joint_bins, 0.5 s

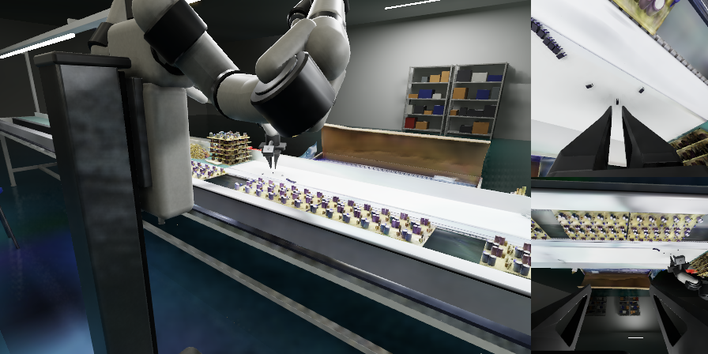R joints 47 77 108 -142 22 -68 -91, 274 -245 313, 54 1 -84, -2 100 0, 89. L joints -53 13 -49 -47 -55 -36 -63, 563 112 35, 10 5 -99, -48 88 -1, 15. Camera -376 -634 334, 74 62 -28, 64 -77 0

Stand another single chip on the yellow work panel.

128 128 128 128 128 128 128 253 132 121 137 140 112 121 135 44
